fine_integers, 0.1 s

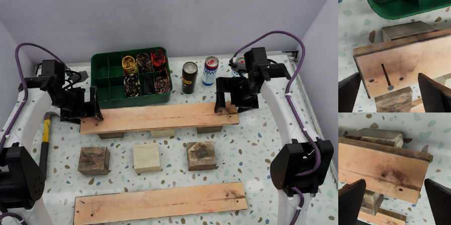R 477 -195 103, 24 33 -91, 15 -94 -30, 85. L 434 285 97, 28 -29 -92, 0 -95 30, 83. Camera 49 -7 872, 47 2 -88, 2 -100 -1
47746,-19465,10302,-27834,-1619,-3785,8520,43370,28508,9689,28070,670,3953,8346

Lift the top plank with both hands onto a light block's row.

47614,-19305,8994,-27733,-1650,-3701,8444,43631,28377,8890,28052,679,4042,8128
